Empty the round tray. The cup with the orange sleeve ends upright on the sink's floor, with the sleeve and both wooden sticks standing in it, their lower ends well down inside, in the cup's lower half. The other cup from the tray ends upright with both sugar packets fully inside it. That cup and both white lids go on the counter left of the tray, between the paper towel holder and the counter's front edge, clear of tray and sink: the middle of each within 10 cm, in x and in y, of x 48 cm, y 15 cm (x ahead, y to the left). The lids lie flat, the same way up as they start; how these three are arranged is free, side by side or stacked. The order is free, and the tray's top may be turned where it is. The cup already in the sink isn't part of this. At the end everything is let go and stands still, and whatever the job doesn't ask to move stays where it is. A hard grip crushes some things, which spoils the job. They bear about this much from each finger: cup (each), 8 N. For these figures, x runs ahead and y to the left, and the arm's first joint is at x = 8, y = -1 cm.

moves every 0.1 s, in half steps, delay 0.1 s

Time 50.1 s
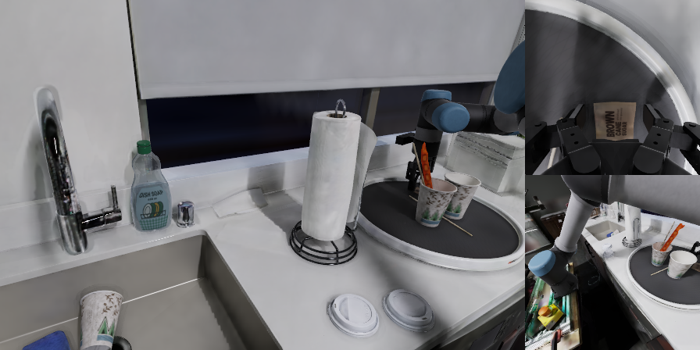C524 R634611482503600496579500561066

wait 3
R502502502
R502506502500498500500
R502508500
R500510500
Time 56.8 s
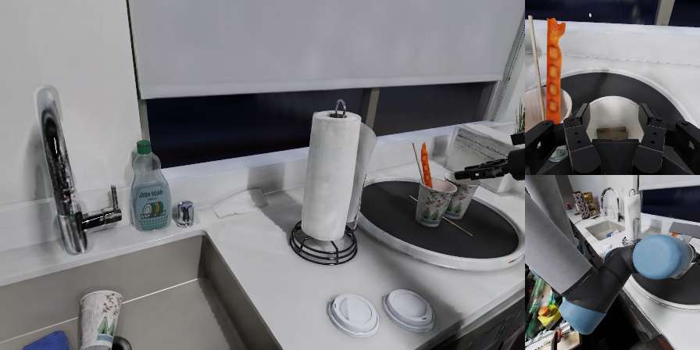C524 R642582447448550569580500560056

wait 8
R498476502500502500500
R496452504500504500500
R512432490498490498529
R528430477496474496529
R547468467494454492528
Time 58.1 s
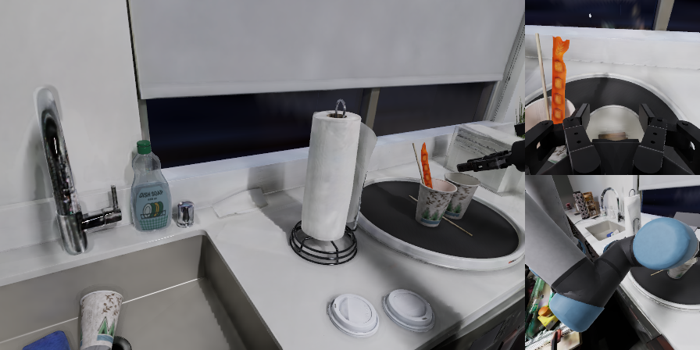C524 R642576446448550569580501560057

R555510469492446488515
R558570479492438484500
R554600489492436484500
R538596497494450486500
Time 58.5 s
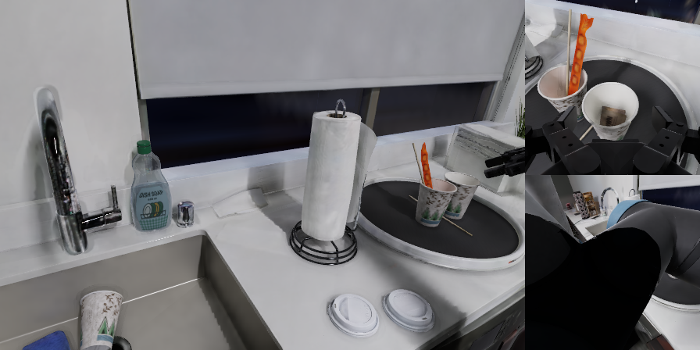C524 R651576441432557547557500582085

R528566499496466490500
R510528500498484494500
R504510502500492498500
hold
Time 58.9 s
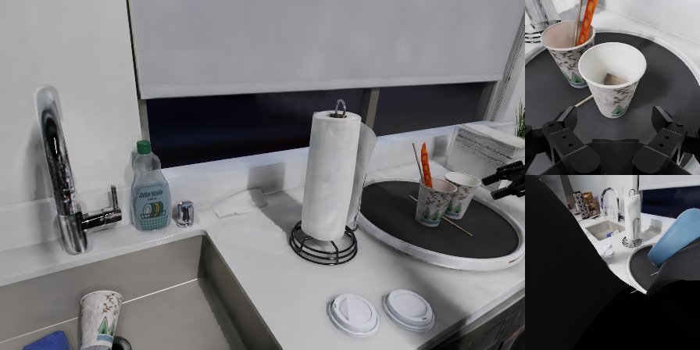C524 R657591440427563527535500594085

R498496502
hold
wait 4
R484504504
R466510511
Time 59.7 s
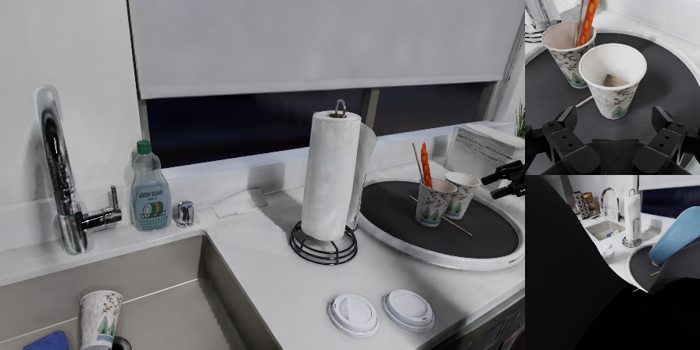C524 R656591440427563527534500594085

R440520519
R425528526
R434526521
R454520515
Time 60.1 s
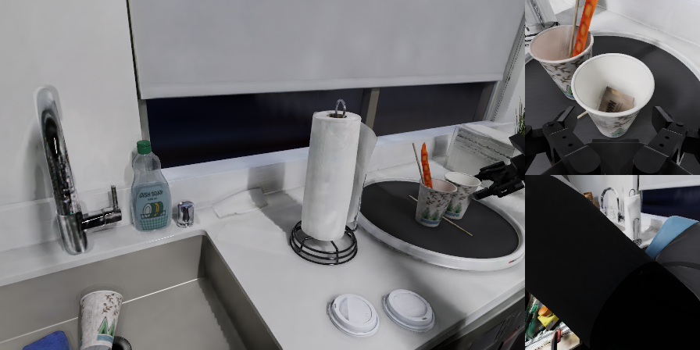C524 R646594444427563527534499594085

R480510504498502502493
R490508500498502502493
R496506498498500502493
R498504498
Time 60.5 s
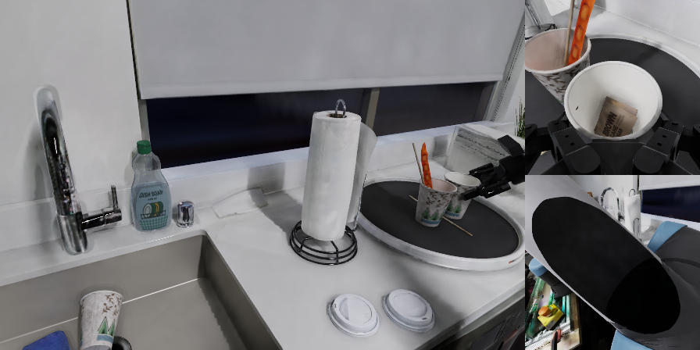C524 R642595445427563527535500594078

R498496498
R500486500
R500476500
R500472500
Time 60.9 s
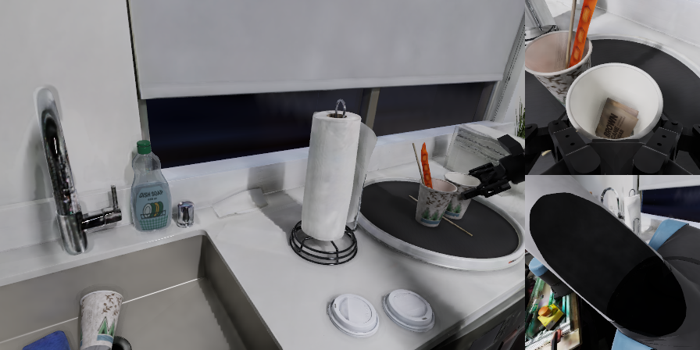C524 R642594445427563526534501594078

R504456498
R510440498
R516440498
R516454496
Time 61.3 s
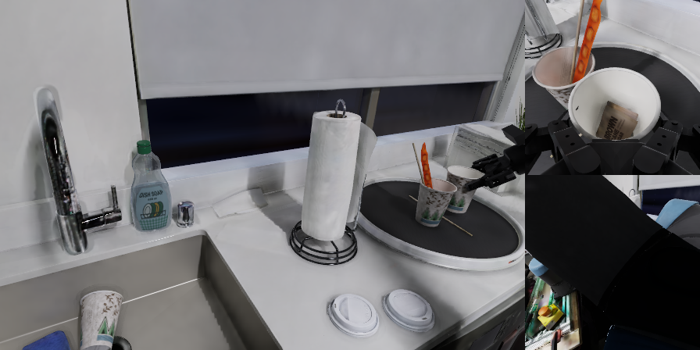C524 R643586445427563526534501594078

R512476498
R506486498
R504494500
R502496500
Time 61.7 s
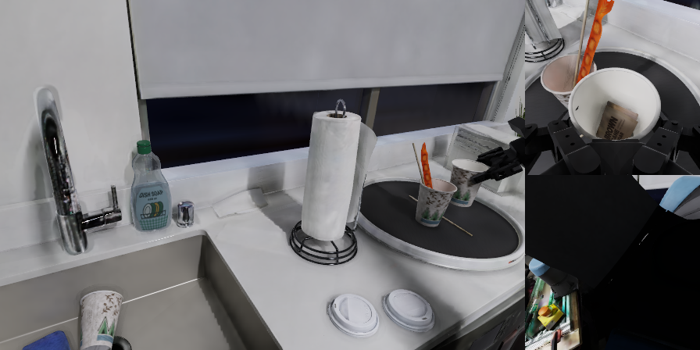C524 R644582444427563526534501594078

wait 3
R504500486
R505502470502496498500
R507506440502492500500
R504510422500488500500
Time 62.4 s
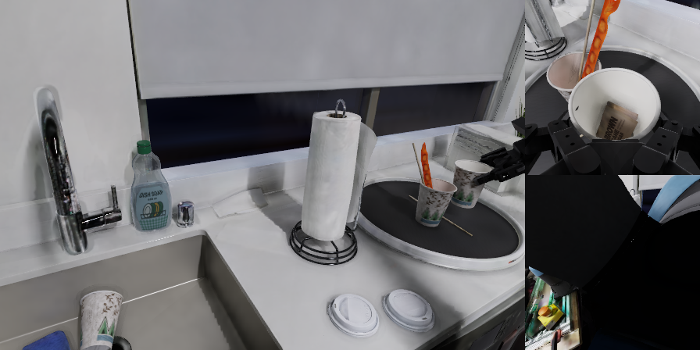C524 R645582441427563526533500594078

R490510394500484500500
R473508379500480500500
R439496375500480500500
R417488386500480500500
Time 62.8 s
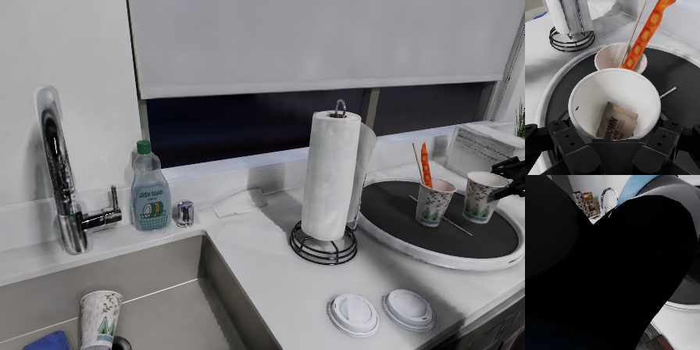C524 R642583422424563518523500597078

R388480408500482500500
R376478423500484500500
R366484433498484500500
R366492433498484500500
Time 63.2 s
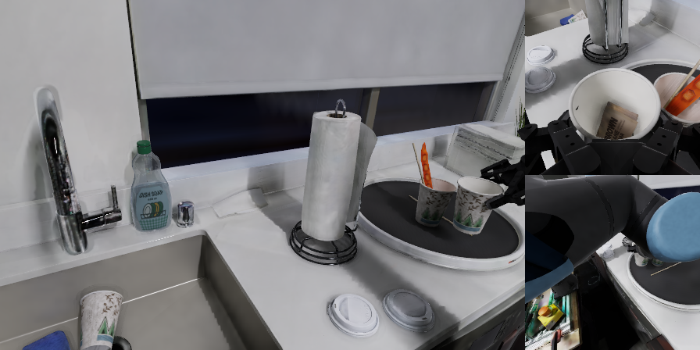C524 R623580406423563510512499599078

R365504437500484502500
R365510439500486502500
R365518443500486502500
R365520445498486500500
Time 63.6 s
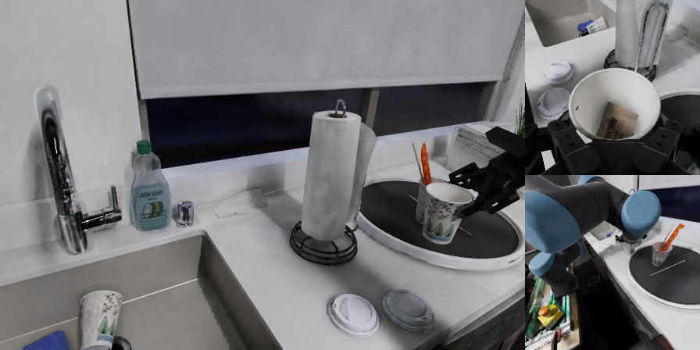C524 R599580394422563502502500600078

R363526447500486500500
R363530447500486500500
R377536453500486500500
R391538456498488500500
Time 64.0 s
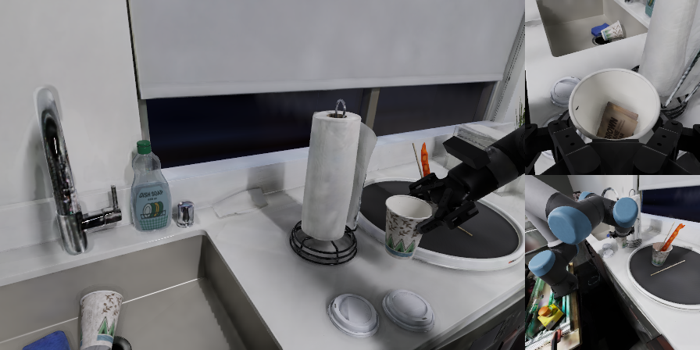C524 R575584385423563495493499600078

R427550470498492502500
R452560479
R482554490
R492542494
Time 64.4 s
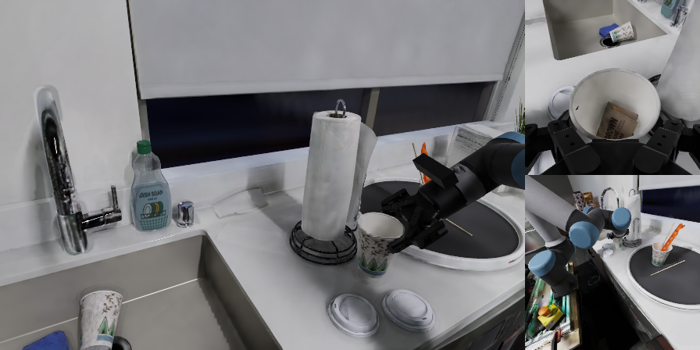C524 R562593381423563492488499599078

R502528498
R504526498
R504516498498500500507
R502510496498500500507
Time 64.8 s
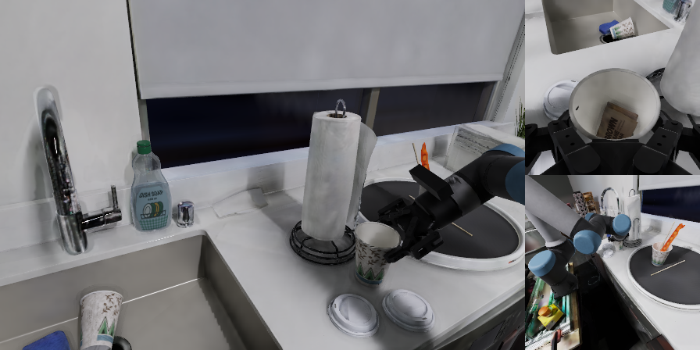C524 R562598381423563491488499599078

R500504496498500500507
R500504496
R500504498
R500504498
hold
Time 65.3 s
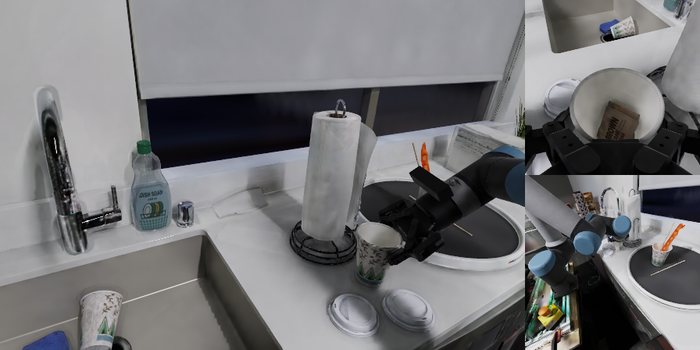C524 R562598380423563491488500599085

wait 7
R510500502
R520498502
R542496503502498500500
R558494505
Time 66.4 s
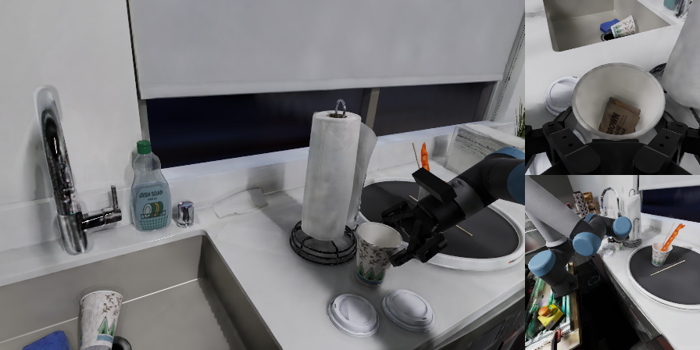C524 R565599380423563491488501599085

R590490520502506494460
R613486532502514488460
R635482543502526480460
R641480545501530474460
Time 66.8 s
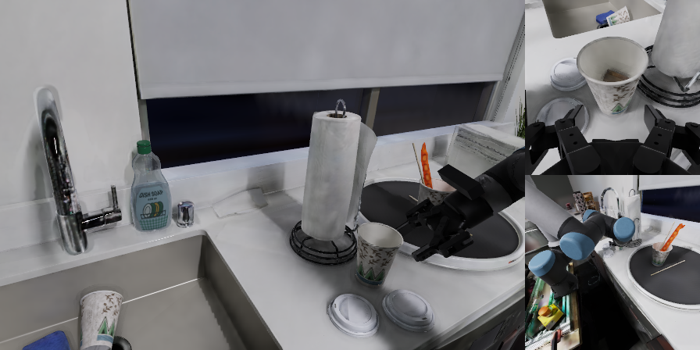C524 R581598384425566495494500600060

R643478553499536470470
R639478559499536470478
R632484577497538470490
R624488589495538468500
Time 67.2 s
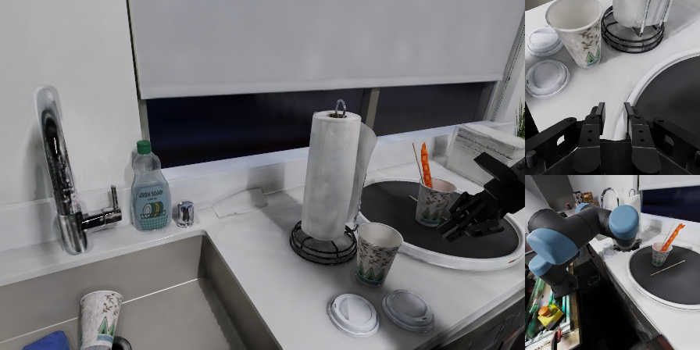C524 R607595393439578509516500599022

R614492605491540468500
R608492610489540468500
R599496618487540470500
R593498620487538470500
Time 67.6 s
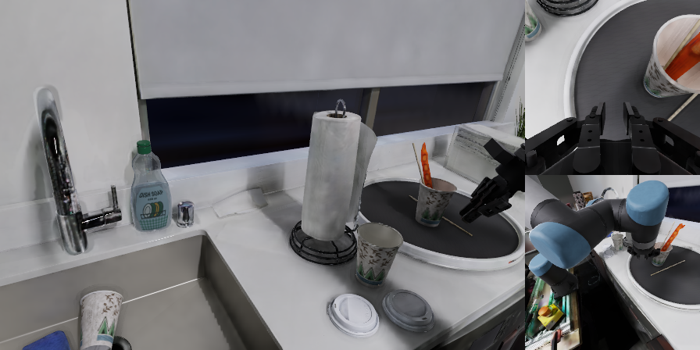C524 R625594409456588517537500593022

R587500626485538472500
R587500628483538472500
R577500634479542472500
R567500639475544473500
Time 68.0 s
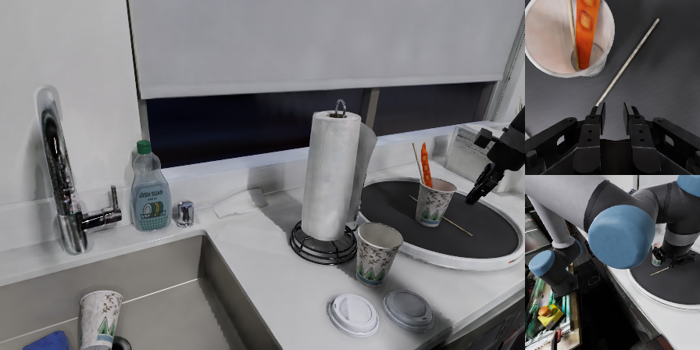C524 R644594434480597515561500579022

R529500635471548473500
R499500630467550473500
R438498603467550475500
R402496582468546479500
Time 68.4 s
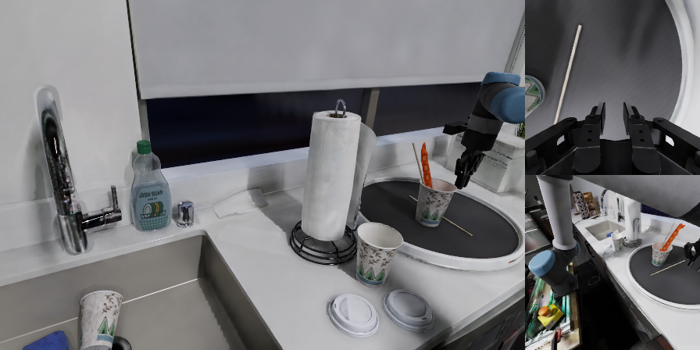C524 R650595455498600502580501560022

R375496545474536487500
R379496529480528490500
R406496510488516494500
R434498505492510496500
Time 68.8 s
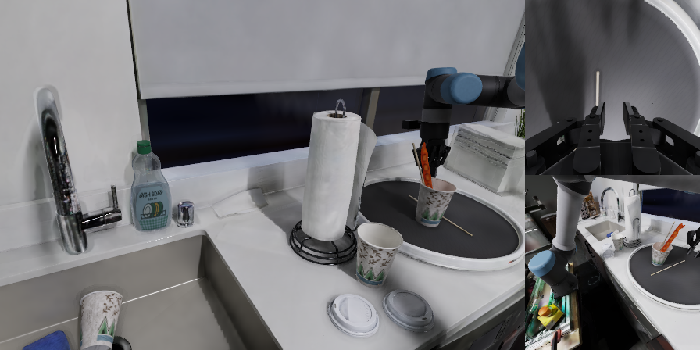C524 R629594466506598483593500537022

R470498501
R484498500
R496498502
R496498502
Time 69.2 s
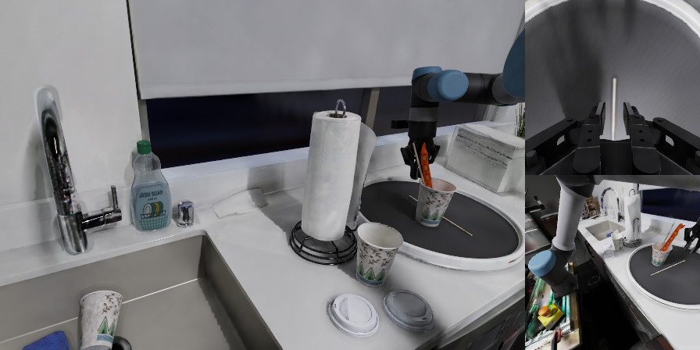C524 R624594467507598480594500534022

R496498502
hold
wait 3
R502522496
R506544494500504500500
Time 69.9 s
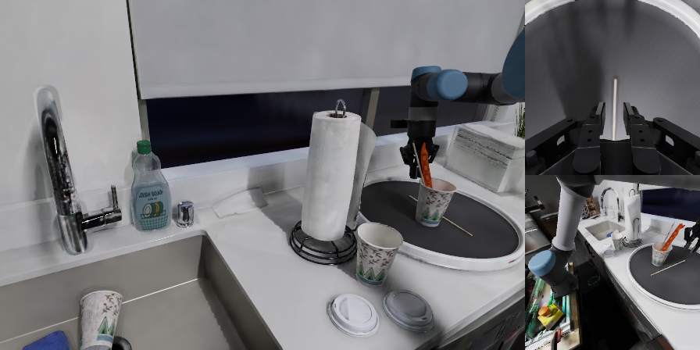C524 R623594467507598480594500534022

R508574486
R510588484
R508576484
R506552490
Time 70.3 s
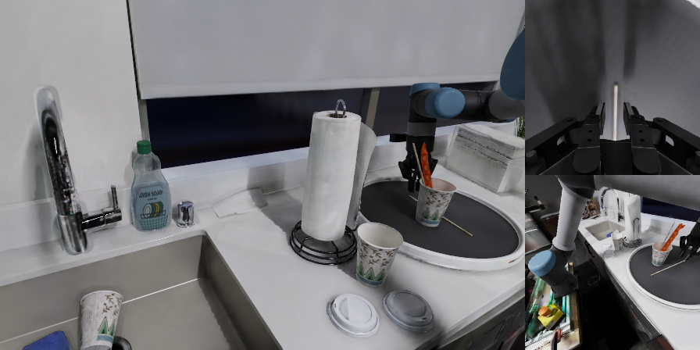C524 R624606465507598480594500533022

R504524494
R504512496
R504504498
R504504498
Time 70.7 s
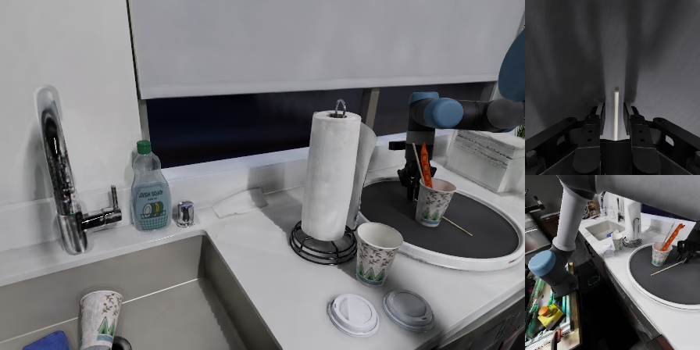C524 R624611464507598480595500533022

R504504498
R504502498
hold
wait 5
R500502498500500500478
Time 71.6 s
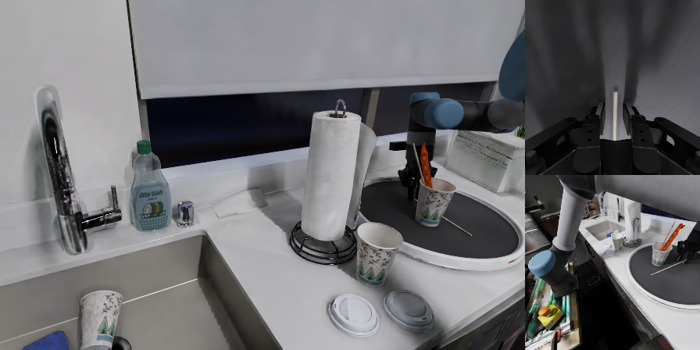C524 R625611464507598480595500533022

R500502498500500500478
R500502498500500500478
R502498498500500500493
hold
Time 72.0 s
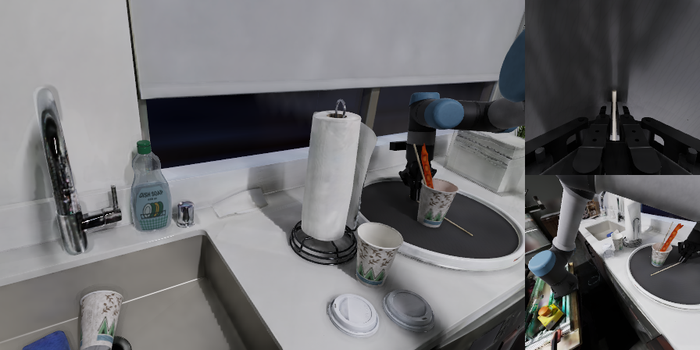C524 R625611464507598480595500533004

R500500500
hold
hold
hold
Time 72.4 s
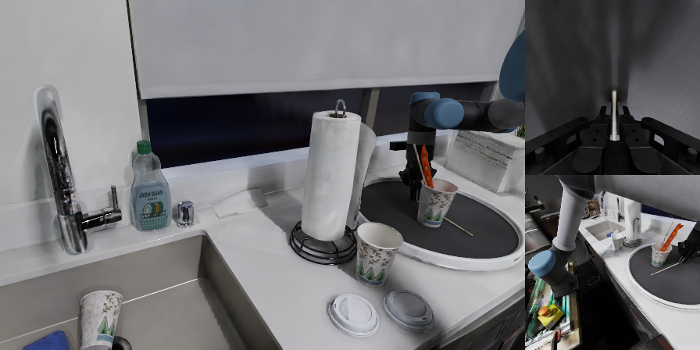C524 R625611464507598481595500533004

hold
R502484498
R502468498
R506430504
R510402514
R519374534512498504496
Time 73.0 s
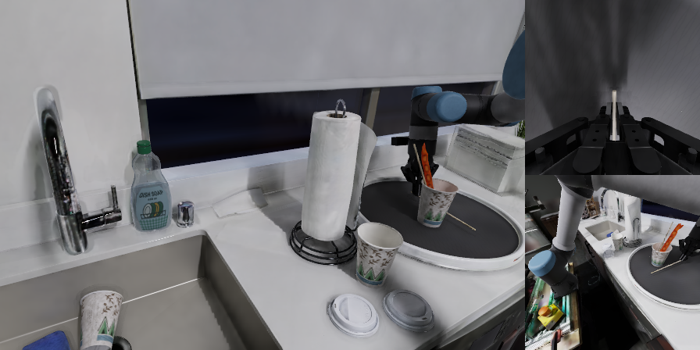C524 R625604464507598480595500533004

R521366550522496508496
R513354532538496513496
R500348506546496517496
R492342480552496519496
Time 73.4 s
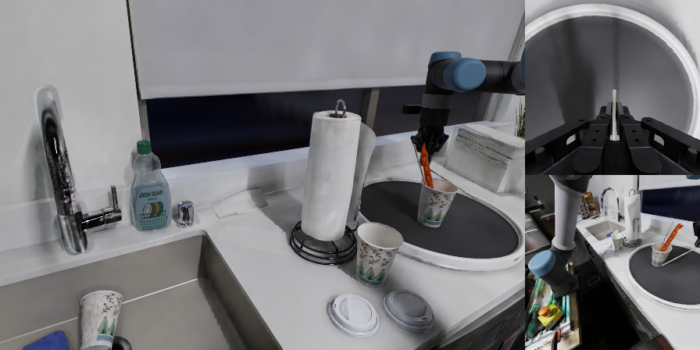C524 R628581469501600495594501534004

R489342476552494519496
R485346468556494521496
R481346464561494523496
R469366457567496529496
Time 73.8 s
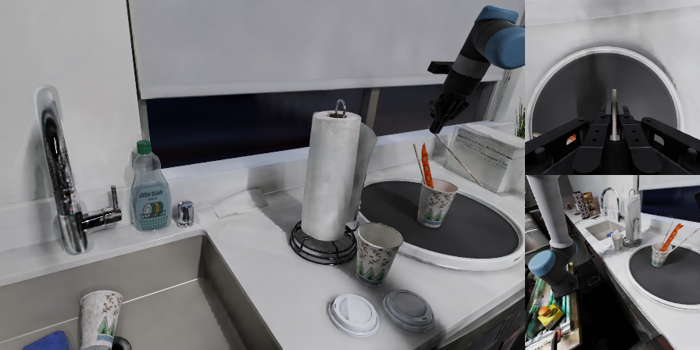C524 R626557466490597524593500537004

R459384451571496530496
R451426451567496529496
R449452455563496525496
R459480467544498519496
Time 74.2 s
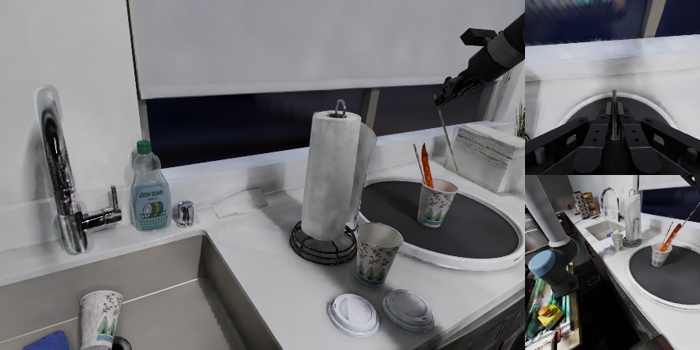C524 R618536457471571564591500540004

R471488475530498513496
R488494488514500506496
R496494494506500502496
R500494500
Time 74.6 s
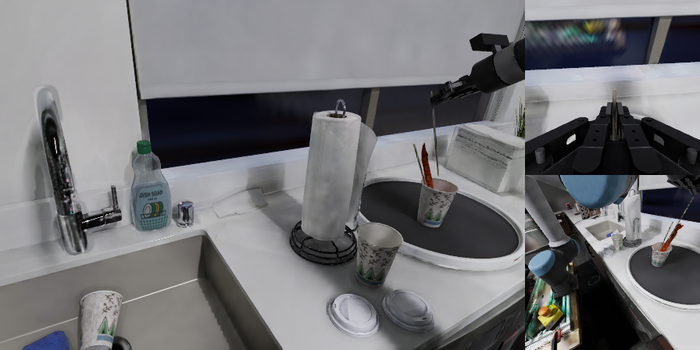C524 R613535453466557575591500541004

R500494500
R500494500
R500494500
R500496500
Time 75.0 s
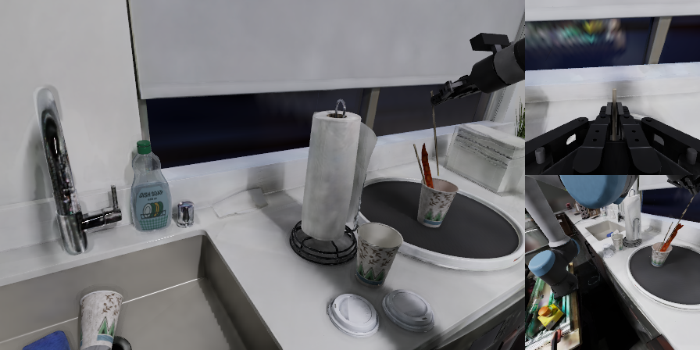C524 R613535453466557575591500541004

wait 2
R504516494
R506534486
R509562476
R511576472
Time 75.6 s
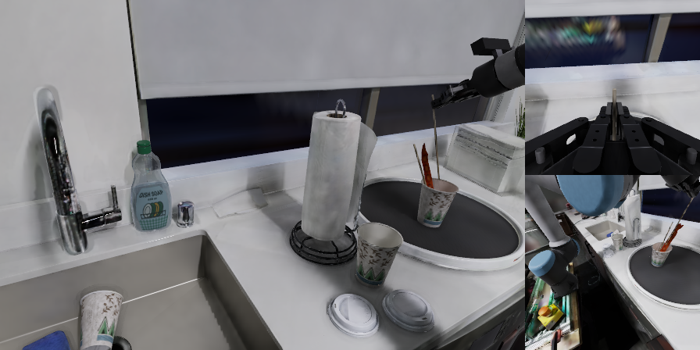C524 R614538451466556575591500541004

R513584470
R513584472
R510566478
R508550484
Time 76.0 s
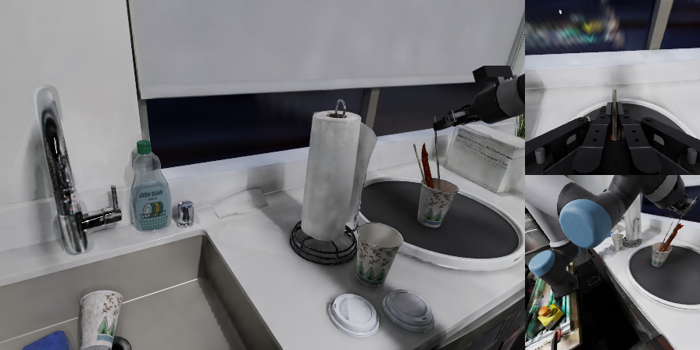C524 R616550447466556576591500541004

R504524492500500502518
R502516496500500502518
R498508498500498502518
R498508498498498500507
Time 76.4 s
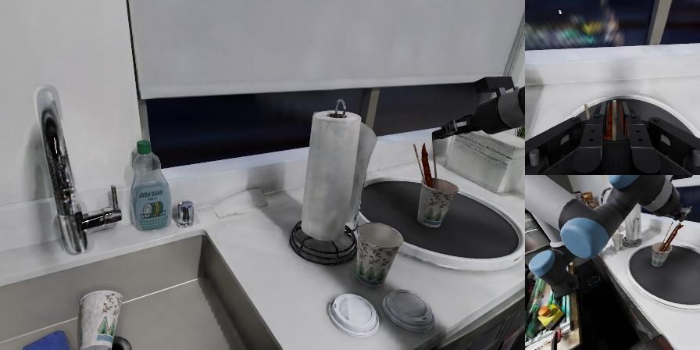C524 R617555445466556576591500541015

R500508498
R500508498
R498504500
hold
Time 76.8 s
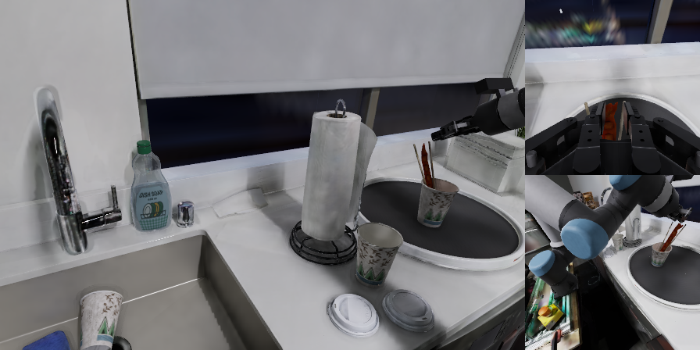C524 R617556445466556575591500541022

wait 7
R508488486
R513478472500504500500
R527462447500498500540
R534456431500492500540
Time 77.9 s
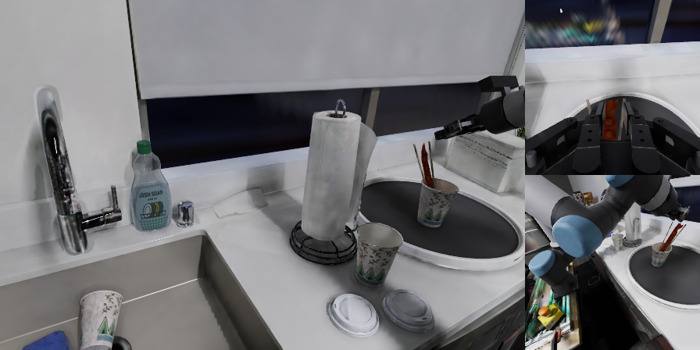C524 R618554441466556575591500541022

R541480439500468498540
R539512457498448498540
R536548483498430498536
R534558495498424498523
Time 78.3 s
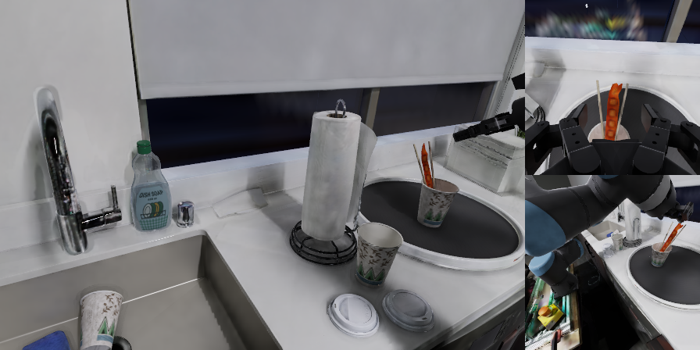C524 R625552432450558565579501561068

R532572507500422496510
R530574511500420496500
R526580515500420496500
R520580518500420496500
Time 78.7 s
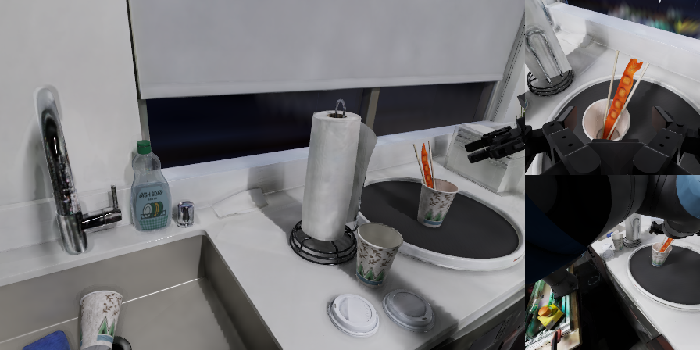C524 R630565433426559532540501591085

R516584520500422496500
R514586522500422496500
R510582522500428496500
R508576520502432496500
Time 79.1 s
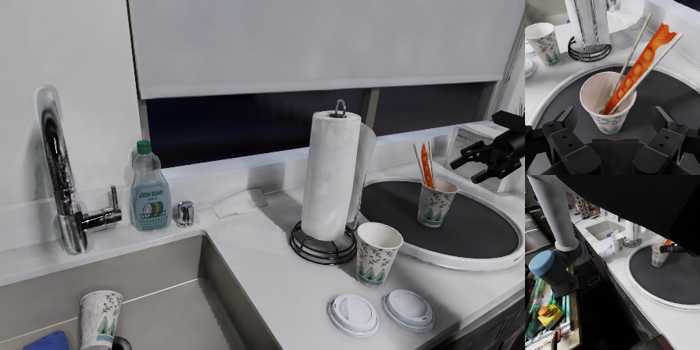C524 R633580436421561493492501600085

R506554514502452496500
R504538510502466498500
R502516506500486498500
R500508504500494500500
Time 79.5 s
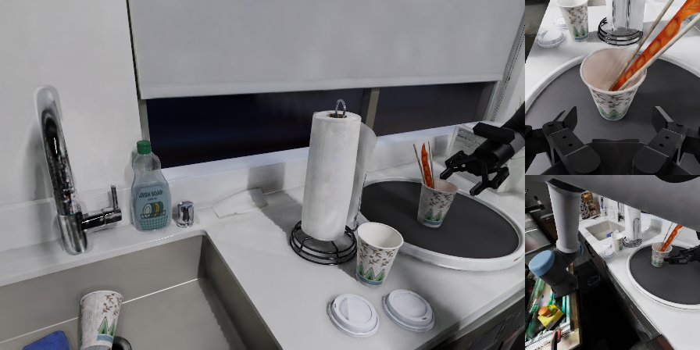C524 R634590439428563471463500593085

hold
hold
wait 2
R486508492
R472516483
